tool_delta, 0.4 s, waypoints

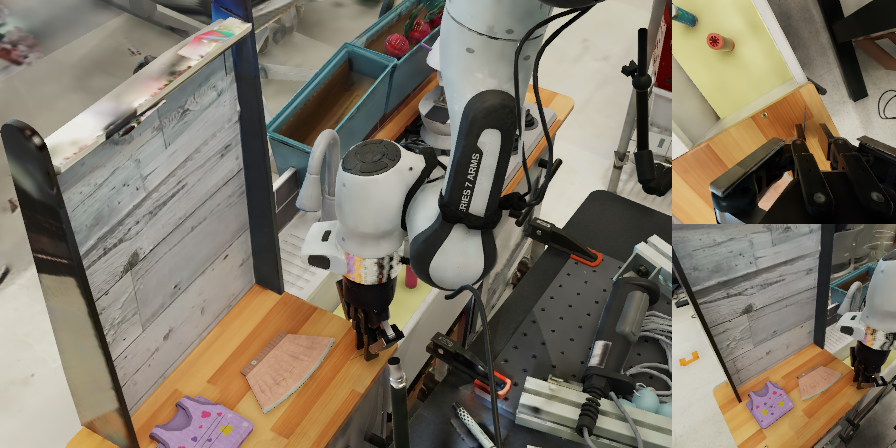R 46 1029 862, 1 100 -1, 49 -1 -87, 22. Camera 1050, 0 68 74, 100 0 0

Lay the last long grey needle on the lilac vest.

R498495507501500499500
